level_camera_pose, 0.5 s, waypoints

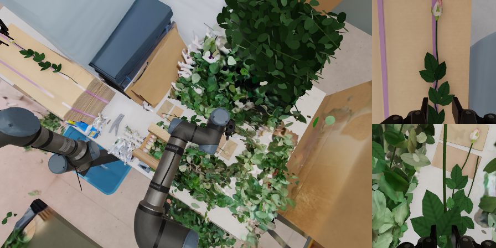R 146 974 99, 2 100 -5, -29 -4 -96, 21. L -861 753 497, -2 100 2, 56 0 83, 34. Camera 1186, 0 99 12, 100 0 0
R537744275502600495471496404021 L285688374498600502556500583034

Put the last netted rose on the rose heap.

R537736281505600498549495413021
